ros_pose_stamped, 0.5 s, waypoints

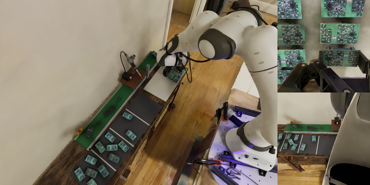R 525 -314 31, 7 0 -100, 4 100 0, 61. Camera 311 430 993, 27 -43 -86, -85 -53 0
pose: {position: {x: 0.5254, y: -0.3138, z: 0.0310}, orientation: {x: 0.019, y: 0.999, z: 0.002, w: 0.036}}
gripper: {position: 0.0613}

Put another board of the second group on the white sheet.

pose: {position: {x: 0.5296, y: -0.3174, z: 0.0263}, orientation: {x: 0.018, y: 0.999, z: 0.001, w: 0.040}}
gripper: {position: 0.0209}
